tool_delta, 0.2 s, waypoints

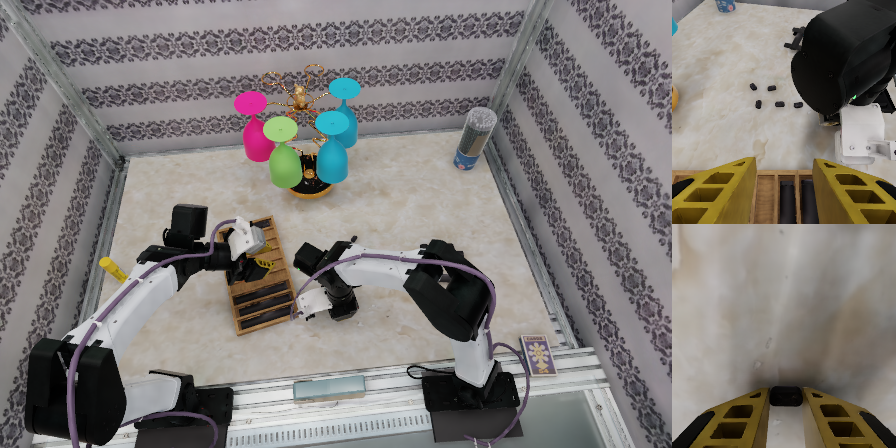R 7 921 333, 2 100 0, -29 1 96, 18. L -150 760 389, 82 51 25, 30 -1 -95, 35. Camera 933, 0 85 53, 100 0 0

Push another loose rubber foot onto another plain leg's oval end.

R499495487500501500494 L500500500500500499501
